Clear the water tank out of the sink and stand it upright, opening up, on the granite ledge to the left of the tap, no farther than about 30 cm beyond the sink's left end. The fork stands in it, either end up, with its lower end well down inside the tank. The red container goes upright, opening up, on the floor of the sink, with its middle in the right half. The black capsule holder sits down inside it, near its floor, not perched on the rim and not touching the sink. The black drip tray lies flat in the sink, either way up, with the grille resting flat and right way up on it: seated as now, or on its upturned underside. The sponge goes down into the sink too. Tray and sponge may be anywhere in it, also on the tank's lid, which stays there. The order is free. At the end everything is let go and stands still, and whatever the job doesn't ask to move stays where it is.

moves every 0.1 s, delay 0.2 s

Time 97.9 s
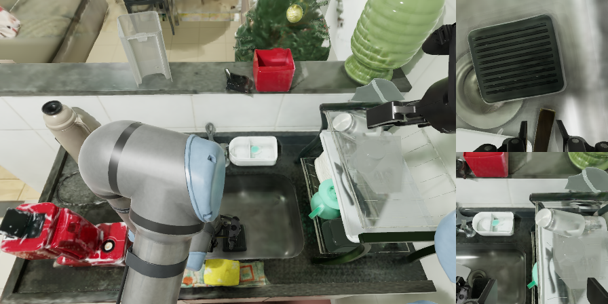C557 R578591329501588548600498502088 L493753318506600499482500402032

L496502498499511500500
L496502497499511500500
L496503497499511500500
L497502498500509499500
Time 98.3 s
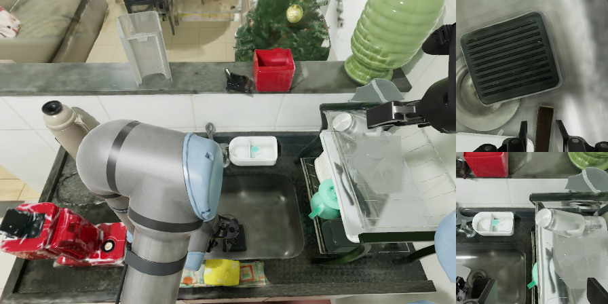C557 R578591329501588548600498502088 L492753318506600498474500404032

L497502498500506499500
L498502498500503499500
L499502499
L499502499
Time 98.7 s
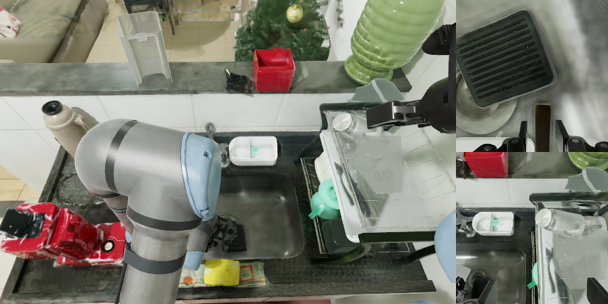C557 R578591329501588548600498502088 L491753318507600498467500406032

L500501499
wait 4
L500503499
L501505499500501501500
L501507499
L501507499
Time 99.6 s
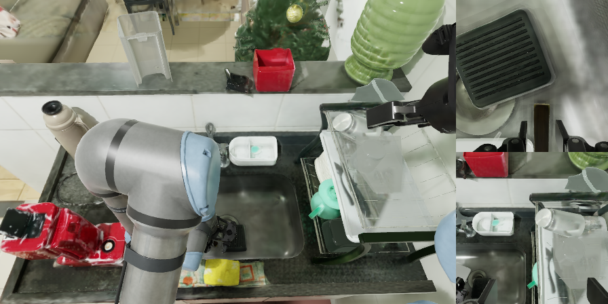C557 R578591329501588548600498502088 L491754317507600498467500406032

L502507500
L502507500500502500500
L502506500
L501505500
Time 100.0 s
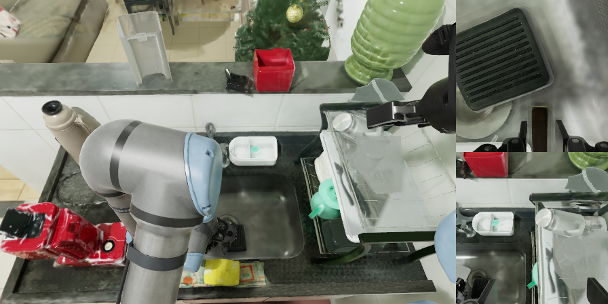C557 R578591329501588548600498502088 L491756317506600497466500406032

L501505501
L501504501
L501504501
L501504501
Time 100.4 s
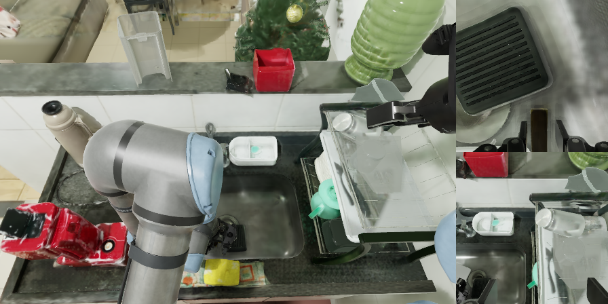C557 R578591329501588548600498502088 L492757316506600497465499406032

L501504501
L501503501
L501503502
L501503502
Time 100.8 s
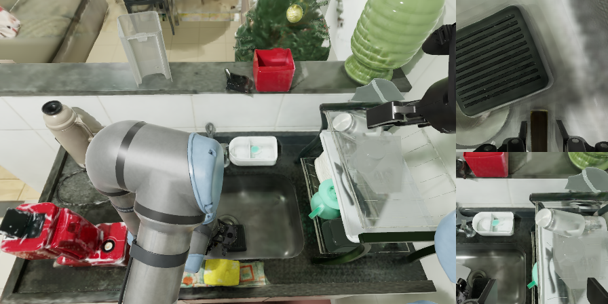C557 R578591329501588548600498502088 L492758316506600497465499406032

L501504502
L501504502
L501504501
L501503501
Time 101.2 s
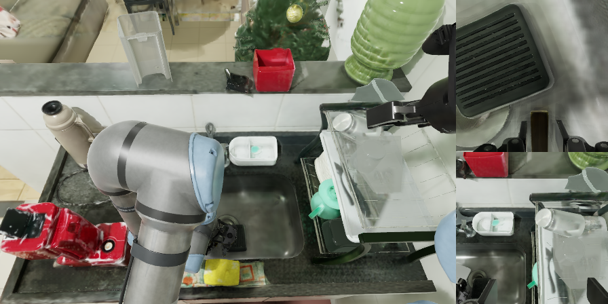C557 R578591329501588548600498502088 L492759317506600497465499406032

L501502501
L501501501
hold
hold
